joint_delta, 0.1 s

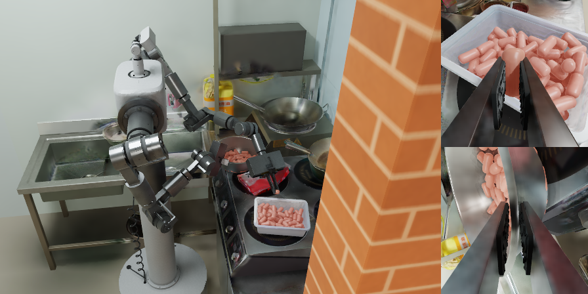R joints 104 -102 -119 -97 13 66 71, 375 92 101, 51 60 -62, -40 -47 -79, 8. L joints -122 -112 143 -63 -33 48 24, 559 -198 130, 21 -78 -59, -96 -27 1, 10. Camera 116 -1552 1328, 11 82 -56, 99 -14 0

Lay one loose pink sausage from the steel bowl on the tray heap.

R500500500500500500500495 L478463517634431387564499
